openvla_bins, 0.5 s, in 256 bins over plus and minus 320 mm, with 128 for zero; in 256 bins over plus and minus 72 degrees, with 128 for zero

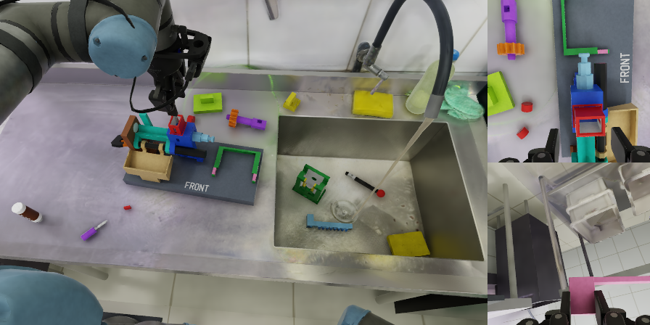R -218 667 446, -79 2 61, -43 70 -57, 25. L -152 -134 691, 2 49 87, -21 85 -48, 50. Camera 1020, -4 -48 -88

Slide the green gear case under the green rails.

128 128 128 128 128 128 0 190 130 172 127 112 151 145
